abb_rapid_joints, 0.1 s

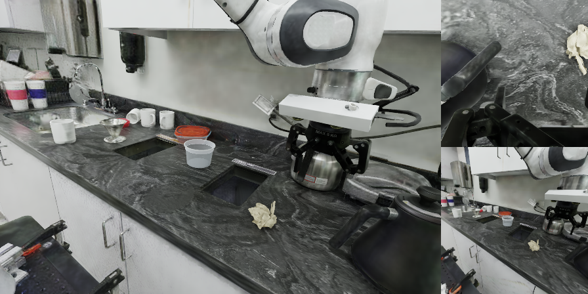R joints -33 17 -12 -107 6 128 -37, 469 -440 158, 6 -3 -100, 19 98 -2, 88. Camera 11 -469 369, 80 47 -36, 54 -84 8
MoveAbsJ [-32.6,17.1,-11.8,-106.6,5.8,127.6,-37.3], vmax, fine, tool0;
g_MoveTo 87.7;

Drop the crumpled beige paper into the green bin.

MoveAbsJ [-33.0,13.3,-9.7,-113.1,6.4,130.2,-50.9], vmax, fine, tool0;
g_MoveTo 87.6;
